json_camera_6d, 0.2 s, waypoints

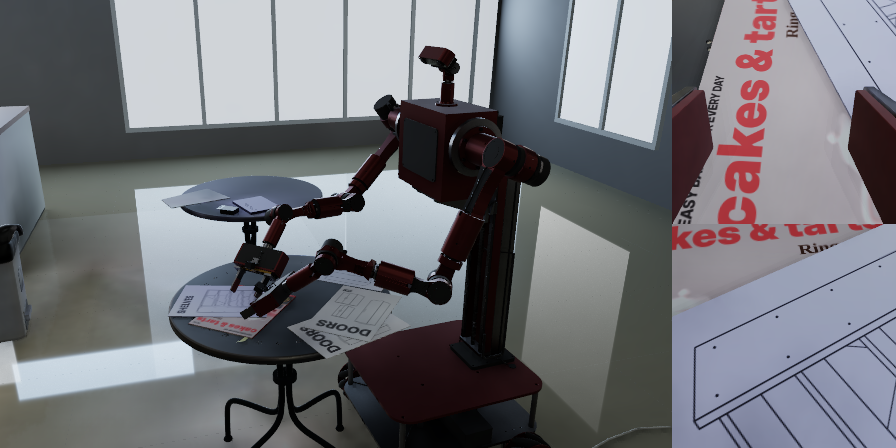R -276 205 1822, -38 84 -39, -86 -16 48, 85. L -245 245 1705, -75 48 46, 34 -32 89, 50. Camera 873, 0 -94 -34
{"right": {"position": [-0.276, 0.205, 1.822], "rotation": [-0.335, -0.521, -0.785, -0.863, -0.164, 0.478], "gripper": 0.085}, "left": {"position": [-0.245, 0.245, 1.705], "rotation": [-0.569, -0.819, -0.077, 0.337, -0.317, 0.886], "gripper": 0.050}}

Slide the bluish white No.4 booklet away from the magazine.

{"right": {"position": [-0.275, 0.207, 1.824], "rotation": [-0.338, -0.518, -0.786, -0.862, -0.165, 0.479], "gripper": 0.085}, "left": {"position": [-0.244, 0.248, 1.706], "rotation": [-0.573, -0.816, -0.080, 0.335, -0.322, 0.885], "gripper": 0.050}}
